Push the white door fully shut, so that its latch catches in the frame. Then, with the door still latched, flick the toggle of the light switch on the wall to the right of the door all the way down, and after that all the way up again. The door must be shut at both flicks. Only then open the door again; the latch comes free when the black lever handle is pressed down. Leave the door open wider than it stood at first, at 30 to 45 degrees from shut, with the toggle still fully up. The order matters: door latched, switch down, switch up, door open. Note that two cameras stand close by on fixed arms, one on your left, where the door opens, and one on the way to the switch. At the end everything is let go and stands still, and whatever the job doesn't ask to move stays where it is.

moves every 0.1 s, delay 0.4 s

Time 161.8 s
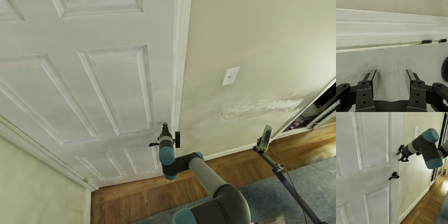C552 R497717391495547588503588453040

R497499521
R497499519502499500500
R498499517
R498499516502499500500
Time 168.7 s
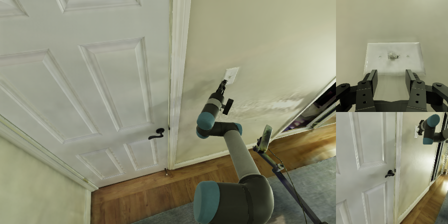C552 R581651418549500587500600500040

R512502512
R515502515
R517501516
R517501517
R518501517
R517501517
R517501517
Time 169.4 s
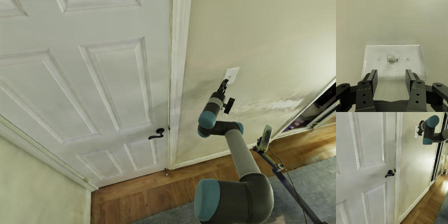C552 R584652421549500587500600500040

R515501516
R514501514
R513501513
R512501512
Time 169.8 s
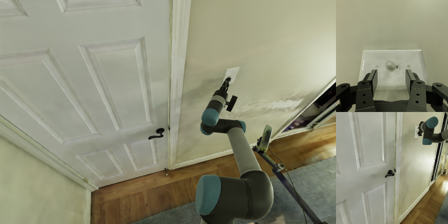C552 R588652425549500587500600500040

R511501511
R508501509
R506503507
R505504505
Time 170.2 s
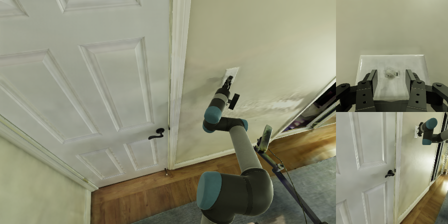C552 R591652428549500587500600500040

R504506504
R504506504
R503505503
R502505502
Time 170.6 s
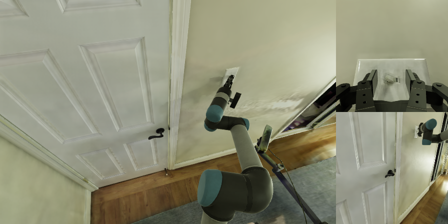C552 R593653430549500587500600500040

R501505501
R500505501
R500506501
R500506500
